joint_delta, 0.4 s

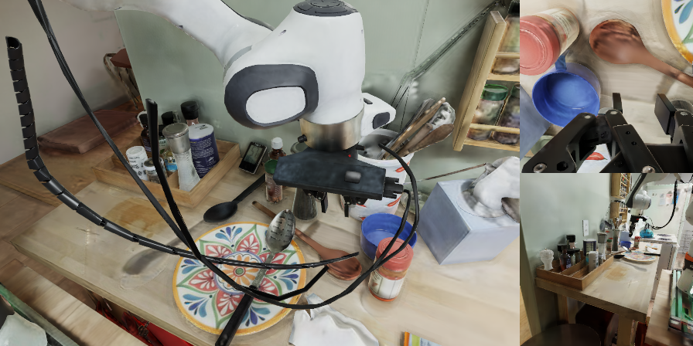R joints -33 16 -12 -119 15 143 -62, 451 -431 139, 16 -5 -99, -9 99 -7, 38. Camera 35 -540 528, 68 44 -58, 49 -87 -8

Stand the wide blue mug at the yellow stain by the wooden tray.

R484581520590533519481499
